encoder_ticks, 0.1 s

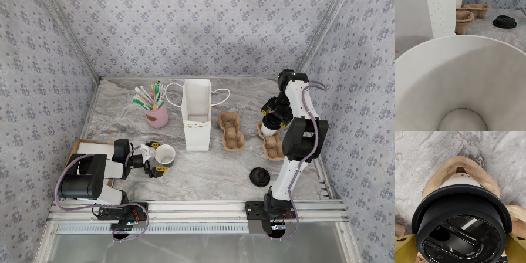R joints -7 113 102 -80 0 36, 368 -350 134, 0 0 -100, -68 -73 0, 72. L joints -3 85 10 33 69 39, 211 142 66, 23 -94 -25, -97 -24 2, 93. Camera -166 -11 952, 50 1 -87, 0 -100 -1
1963,3331,3214,1138,2044,2459,72,2013,3016,2157,2427,2836,2497,93

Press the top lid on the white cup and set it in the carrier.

1967,3339,3216,1135,2047,2463,68,2013,3016,2157,2427,2836,2497,93
